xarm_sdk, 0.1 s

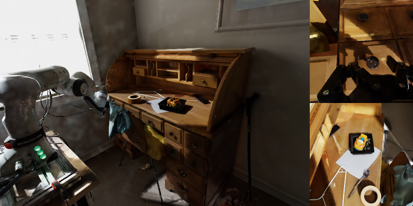R 738 436 229, 74 0 -67, 8 99 9, 64. Camera -43 -804 847, 69 62 -38, 65 -76 -6
arm.set_servo_cartesian([737.8, 436.0, 228.6, 172.3, 47.2, 169.8])
arm.set_gripper_position(646)

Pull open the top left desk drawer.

arm.set_servo_cartesian([736.4, 435.5, 239.0, 172.7, 47.4, 169.6])
